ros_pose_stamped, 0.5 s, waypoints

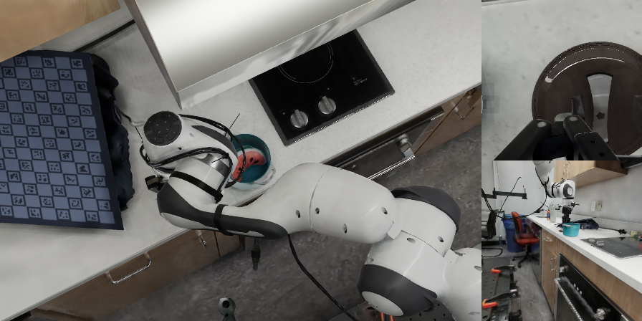R 612 398 26, -4 2 -100, 10 99 1, 44. Camera 226 438 1430, 26 -13 -96, -45 -89 0
pose: {position: {x: 0.6123, y: 0.3978, z: 0.0256}, orientation: {x: -0.051, y: -0.998, z: -0.008, w: 0.021}}
gripper: {position: 0.0438}

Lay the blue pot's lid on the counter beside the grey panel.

pose: {position: {x: 0.6150, y: 0.3917, z: 0.0225}, orientation: {x: -0.050, y: -0.999, z: 0.000, w: 0.001}}
gripper: {position: 0.0036}
